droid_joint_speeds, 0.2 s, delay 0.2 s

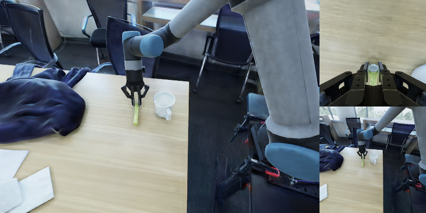R joints -215 -51 97 -114 -71 39, 571 -145 29, -10 46 -88, -98 -20 0, 17. Camera 393 330 576, 9 -64 -76, -99 -15 1

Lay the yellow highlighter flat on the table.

[0.00, 0.03, 0.01, -0.04, 0.00, 0.00, 0.95]
